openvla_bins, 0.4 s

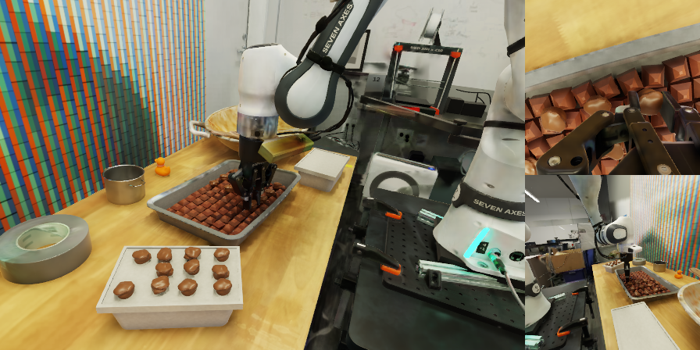R -25 64 715, -8 91 41, -69 25 -68, 22. Camera 414, 9 -90 -43

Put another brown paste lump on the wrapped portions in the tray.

128 128 127 129 128 128 67
